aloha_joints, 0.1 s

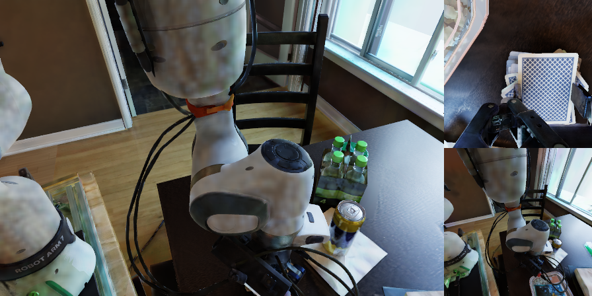R joints -29 24 0 -149 0 174 -45, 359 -206 29, -1 0 -100, -28 96 0, 59. Camera 149 -400 623, 38 66 -65, 85 -53 -3
[-0.506, 0.425, -0.009, -2.606, 0.002, 3.036, -0.779, 0.68]

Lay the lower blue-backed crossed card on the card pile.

[-0.503, 0.438, -0.003, -2.599, 0.006, 3.047, -0.775, 0.57]
